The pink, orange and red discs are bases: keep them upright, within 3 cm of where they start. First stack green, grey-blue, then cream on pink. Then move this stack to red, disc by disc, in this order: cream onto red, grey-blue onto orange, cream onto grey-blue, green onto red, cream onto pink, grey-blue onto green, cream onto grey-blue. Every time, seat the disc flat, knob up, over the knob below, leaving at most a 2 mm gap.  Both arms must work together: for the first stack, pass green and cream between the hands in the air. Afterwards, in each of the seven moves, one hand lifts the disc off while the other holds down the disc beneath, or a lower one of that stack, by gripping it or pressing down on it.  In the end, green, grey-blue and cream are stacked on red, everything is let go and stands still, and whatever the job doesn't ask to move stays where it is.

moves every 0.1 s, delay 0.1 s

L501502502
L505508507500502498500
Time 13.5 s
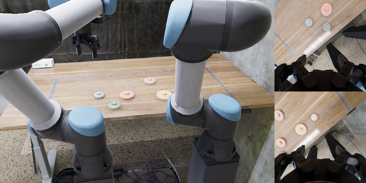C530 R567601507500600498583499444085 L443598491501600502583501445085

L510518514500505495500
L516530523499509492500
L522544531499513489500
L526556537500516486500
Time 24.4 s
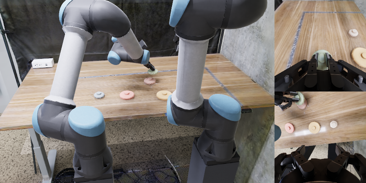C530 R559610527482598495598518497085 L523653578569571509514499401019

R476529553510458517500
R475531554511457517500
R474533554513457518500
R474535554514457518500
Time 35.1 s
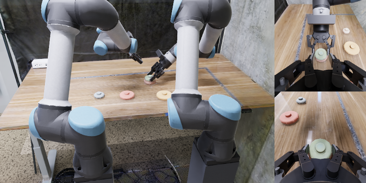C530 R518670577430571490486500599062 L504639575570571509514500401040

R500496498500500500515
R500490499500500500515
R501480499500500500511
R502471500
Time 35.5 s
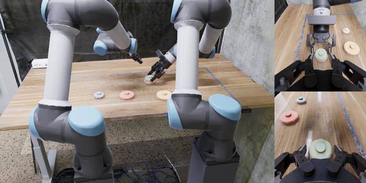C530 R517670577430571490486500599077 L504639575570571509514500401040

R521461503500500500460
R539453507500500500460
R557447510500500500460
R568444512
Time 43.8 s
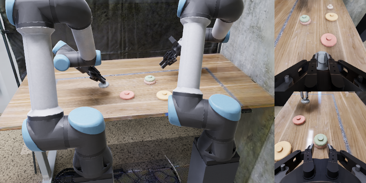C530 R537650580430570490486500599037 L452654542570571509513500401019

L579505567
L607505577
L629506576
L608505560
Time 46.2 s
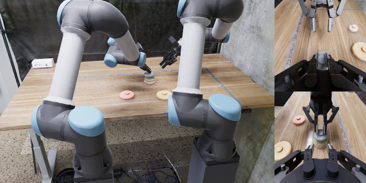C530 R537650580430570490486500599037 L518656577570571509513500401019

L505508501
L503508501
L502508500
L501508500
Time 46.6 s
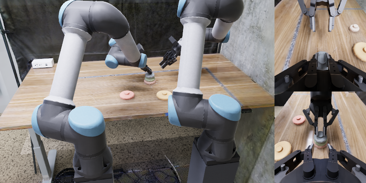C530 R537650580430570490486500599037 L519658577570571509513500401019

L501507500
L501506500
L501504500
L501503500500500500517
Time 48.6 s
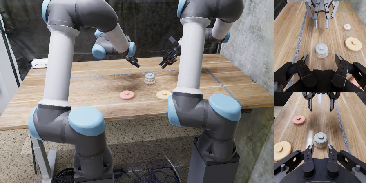C530 R537650580430570490486500599037 L501644575570571509513500401069

L499498499
hold
hold
hold
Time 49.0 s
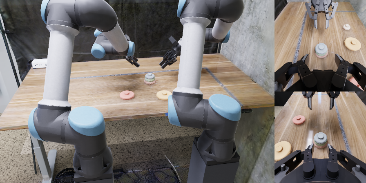C530 R537650580430570490486500599037 L500643575570571509513500401069

hold
R512504493
R543514474500501498500
R580527444
R608539411
R592533420
R591535401
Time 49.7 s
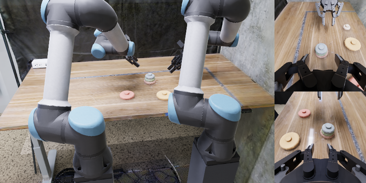C530 R552655569431571491487500599037 L500643575570571509513500401069

R562525425
R555524418500500501500
R541520429500499502500
R529514447
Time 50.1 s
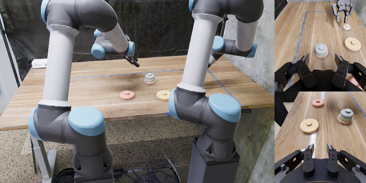C530 R570662549431572491487500599037 L500643575570571509513500401069

R517509464
R509505480
R504502490
R502501495
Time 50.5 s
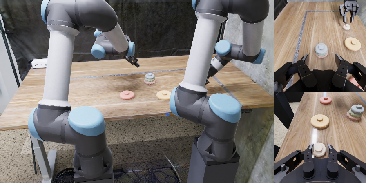C530 R575665538430571490486500599037 L500644575570571509513500401069

R500500497
hold
hold
hold
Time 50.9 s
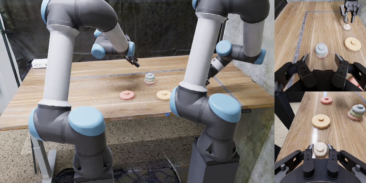C530 R576665537430571490486500599037 L500644575570571509513500401069

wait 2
R498502500
R495504500
R494507500
R494509500
R495511500
R495511499
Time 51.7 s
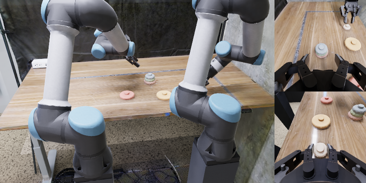C530 R575666537430571490486500599037 L500644575570571509513500401069

R496511499
R496511499
R497509500
R497508500
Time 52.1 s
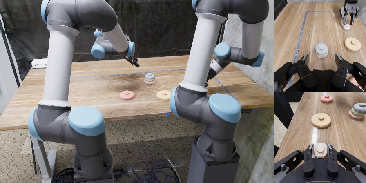C530 R574668537430571491486500599037 L500644575570571509513500401069

R498505500499500500463
R498504500499500500463
R498503500500500500463
R499502500
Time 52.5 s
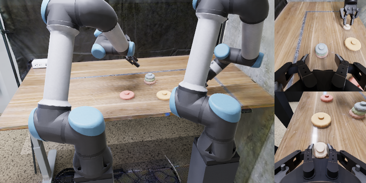C530 R574669537430571491486500599029 L500644575570571509513500401069

R499495500500500500478
R499488500500500500481
R495482502500500500481
R491477506500500500481
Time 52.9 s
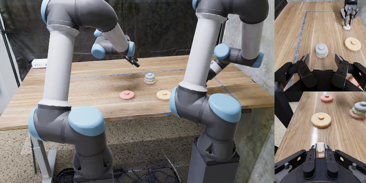C530 R573669537430571490486500599019 L500644575570571509513500401069

R487473509
R485472511
R488477510
R491483507
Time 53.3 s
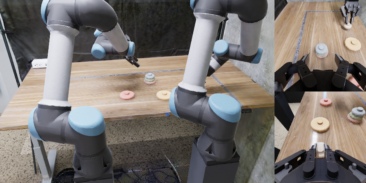C530 R571663538430571490486500599019 L500644575570571509513500401069

R495489505
R498493503
R499495503
R500496502
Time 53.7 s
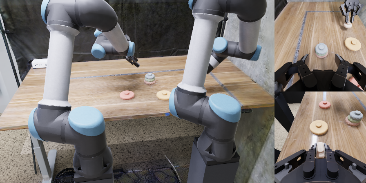C530 R569661539430571490486500599019 L500644575570571509513500401069

R500497502
R501498501
hold
hold
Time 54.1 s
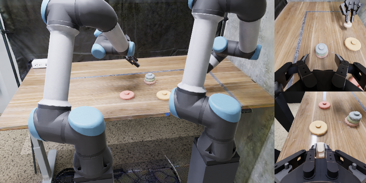C530 R569660540430571490486500599019 L500644575570571509513500401069

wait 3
R496500506
R482496524500501499490
R460490548
R431483571500501498490
R400476587
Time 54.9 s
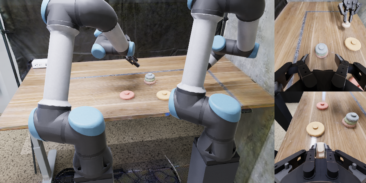C530 R566658545431571491487500599019 L500644575570571509513500401069

R412480571
R393476570
R381474562499500501490
R403480546
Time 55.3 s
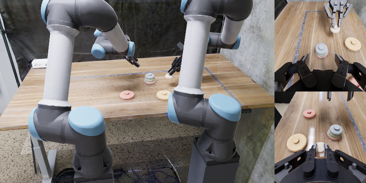C530 R544653564432572492487500599019 L500644575570571509513500401069

R402480538499499503490
R420484526
R442489517
R462494510
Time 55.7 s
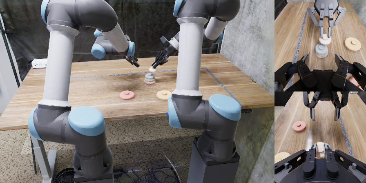C530 R522647575431571491487500599019 L500644575570571509513500401069

R479498505
R489501502
R495502501
R497503500
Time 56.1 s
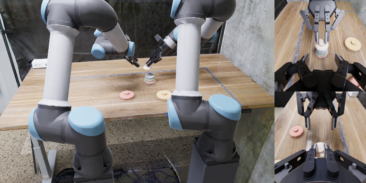C530 R515646577430571491487500599019 L500644575570571509513500401069

R499503500
R501502499
hold
hold
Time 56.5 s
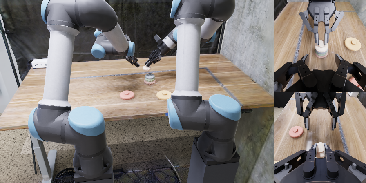C530 R514646577430571490486500599019 L500644575570571509513500401069

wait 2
L505505501
L515514502
L521518503
L519517502
L514514502
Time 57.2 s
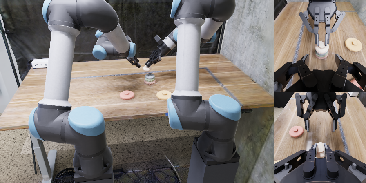C530 R514647577430571490486500599019 L503645575570571509513500401069

L508510501
L504507501
L502505500
L501504500
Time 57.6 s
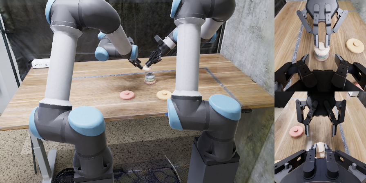C530 R514646577430571490486500599019 L505647575570571509513500401069

L501503500
L500502500
hold
hold
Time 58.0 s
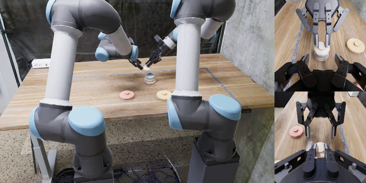C530 R514646577430571490486500599019 L506648575570571509513500401069

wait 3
L503502500
L506504501
L508505501
L510505501
L510505501
L511504502
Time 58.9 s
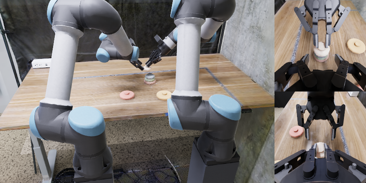C530 R514646577430571490486500599019 L507649575570571509513500401069

L508503502
L508502502
L508501502
L508501502
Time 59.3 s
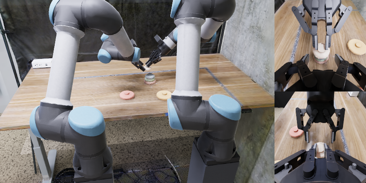C530 R514646577430571490487500599019 L509650576570571509513500401069

L507500502
L507500502
L506500503
L506500503
